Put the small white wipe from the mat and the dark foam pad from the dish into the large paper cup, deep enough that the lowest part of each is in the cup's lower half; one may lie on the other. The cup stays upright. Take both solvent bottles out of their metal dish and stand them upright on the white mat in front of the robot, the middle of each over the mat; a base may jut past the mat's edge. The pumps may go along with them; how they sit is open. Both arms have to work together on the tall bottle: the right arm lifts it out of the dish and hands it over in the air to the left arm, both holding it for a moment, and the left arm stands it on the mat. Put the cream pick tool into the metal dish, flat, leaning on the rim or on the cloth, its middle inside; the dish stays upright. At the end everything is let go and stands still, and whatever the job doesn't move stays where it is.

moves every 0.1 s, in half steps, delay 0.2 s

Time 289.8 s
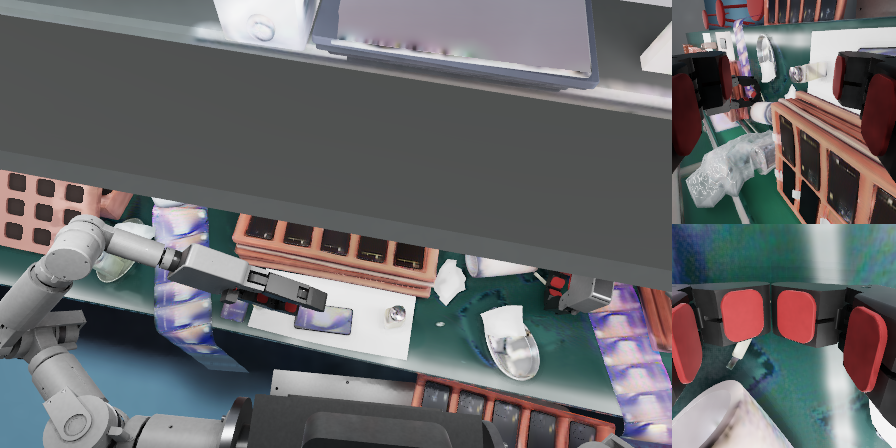C566 R659797328502600501461501408001e671658266 L485729306584552484450585515106e347701283

R499500492
R499500494
R499500494
R499500494
R499500496
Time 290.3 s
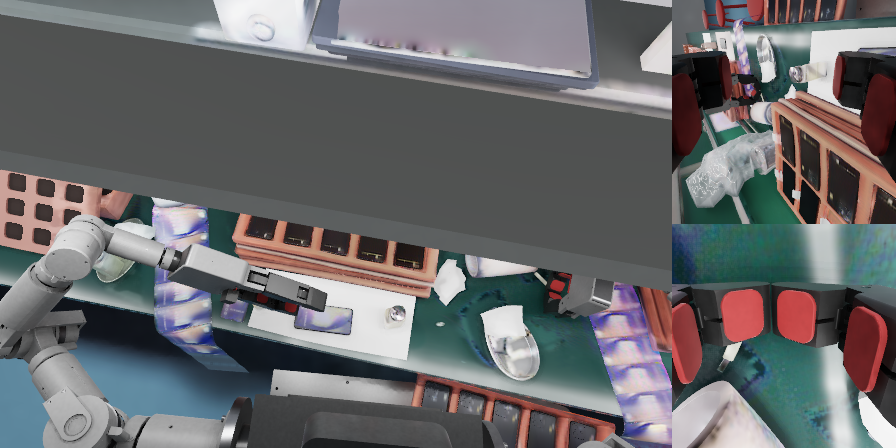C566 R658797326502600501461501408001e671658264 L485729306584552484450585515106e347701283

R499500496
R499500496
R501500496
R499500496
R499502496
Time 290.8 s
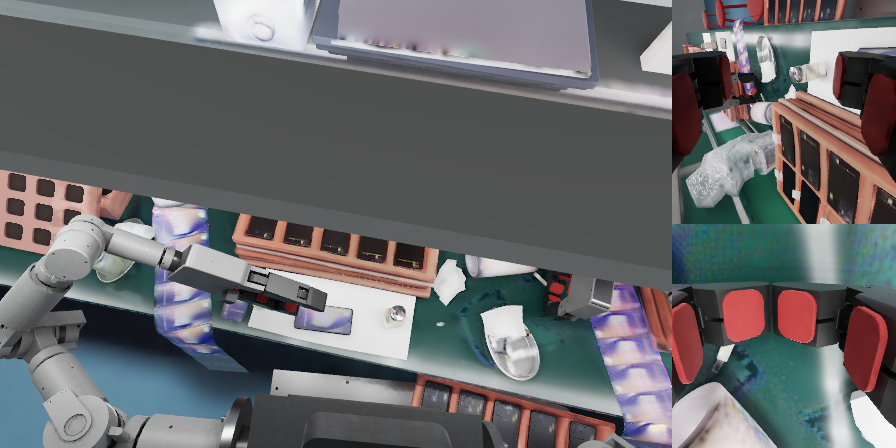C566 R658797324502600500461501408001e672657264 L485729306584552484450585515106e347701283

R499502496
R499502496
R499500496
R499500494
hold
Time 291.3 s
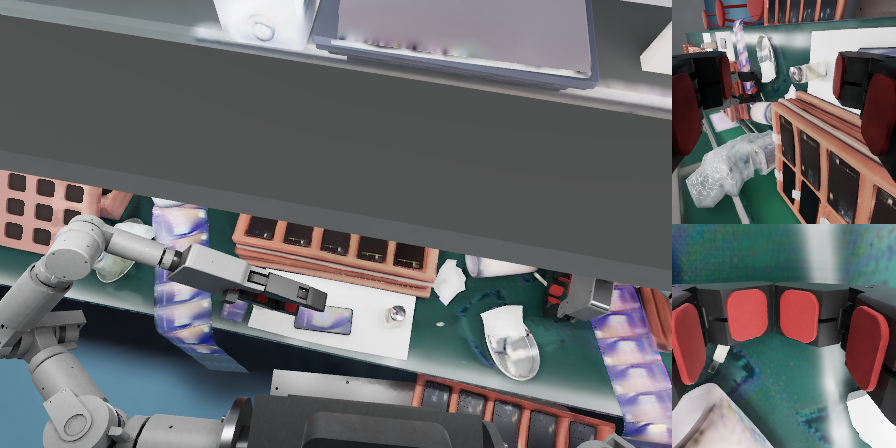C566 R658797323502600500461501408001e672657263 L485729306584552484450585515106e347701283

hold
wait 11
R500492500500502500500
R500482500500506500500
R501484508500514500500
R500490518500520500500
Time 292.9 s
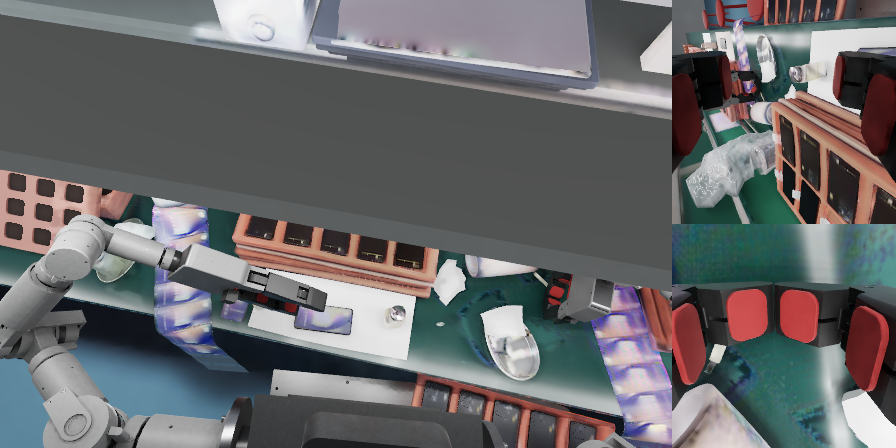C566 R658796322502600500459501409001e672657263 L485729306584552484450585515106e347701283

R499494520500520502500
R500494516502514502500
R500498512500512500500
R500498514500512500500
R498500514500512500500
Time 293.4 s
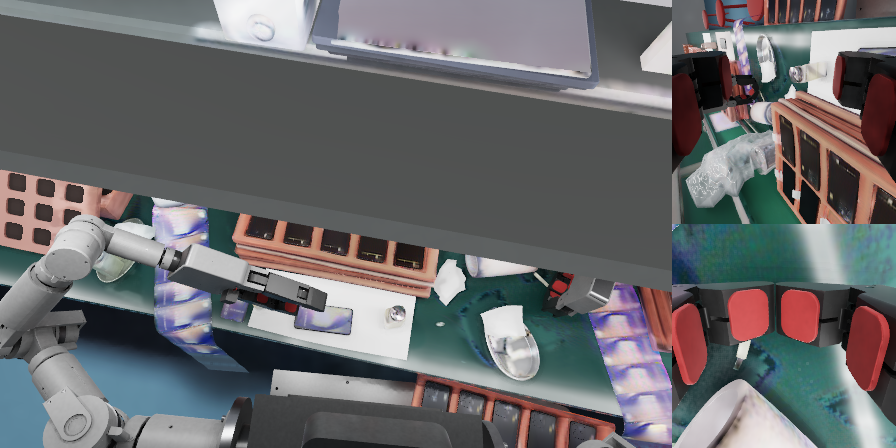C566 R658794326501600500445501416001e671656264 L485729306584552484450585515106e347701283

R500500514500510500500
R500500512500508500500
R501500510500508500500
R499500510500508500500
R499500510502508500500
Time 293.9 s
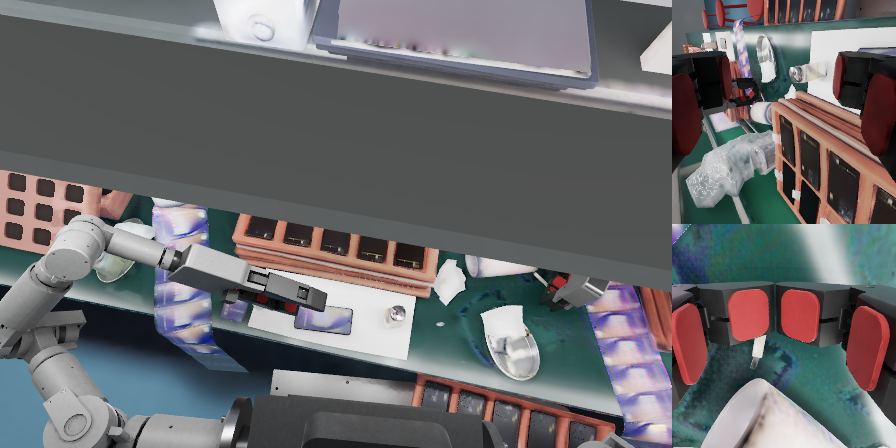C566 R658794330502600500438501422001e669657267 L485729306584552484450585515106e347701283

R499500506
R501498506500504502500
R499500506500506502500
R499500506500508500500
R499500506500508500500
